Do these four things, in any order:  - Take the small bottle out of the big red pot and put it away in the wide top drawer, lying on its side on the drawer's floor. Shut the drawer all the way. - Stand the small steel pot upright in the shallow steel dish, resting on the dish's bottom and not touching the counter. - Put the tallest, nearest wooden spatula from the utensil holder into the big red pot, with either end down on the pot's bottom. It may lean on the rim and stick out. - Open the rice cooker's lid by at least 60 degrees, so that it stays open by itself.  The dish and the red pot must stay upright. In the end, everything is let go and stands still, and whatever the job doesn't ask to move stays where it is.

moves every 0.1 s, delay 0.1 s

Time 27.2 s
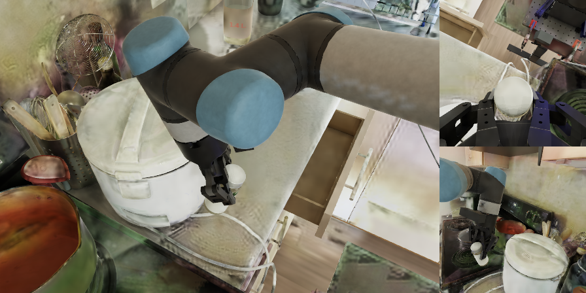C549 R508631337530595498495500400040

R563530533500505501490
R563531533500506502490
R563532533500506502490
R562533534501506503490
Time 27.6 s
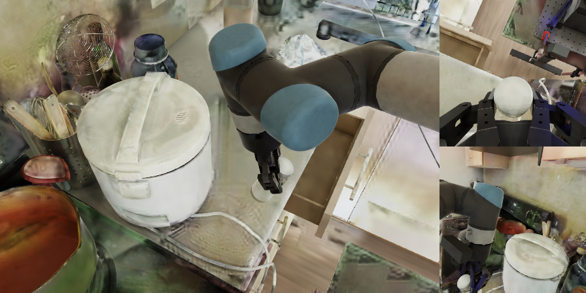C549 R533643352528596496487500401040

R561534534500506503490
R559536535500506504490
R558537535500506504490
R555540534501506504490
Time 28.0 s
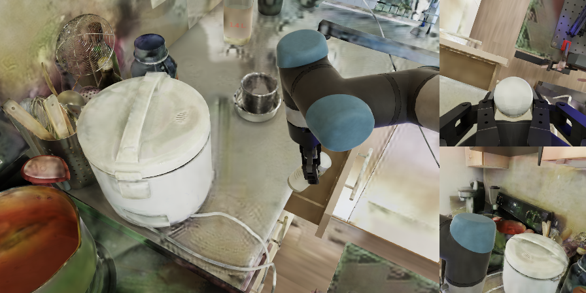C549 R555654365524597495479500402040

R553542533500506503490
R541540528500505503490
R532538524499504502490
R517529515
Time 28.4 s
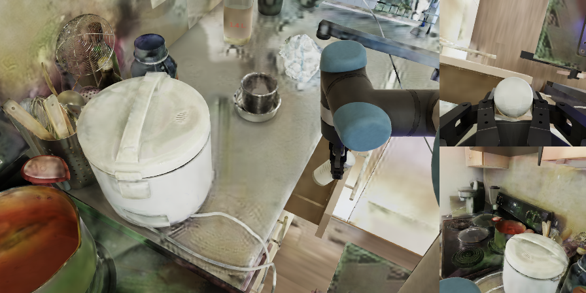C549 R572668377519598495473501404040

R511524511
R503512505
R502507502
R501502500
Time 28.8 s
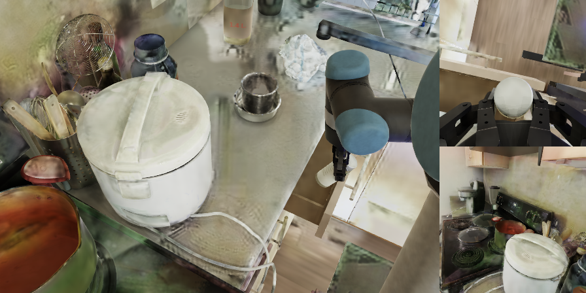C549 R575675381519598494471500404040

R501502500
R501502500
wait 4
R498508501500502500490
R496516503501504500490
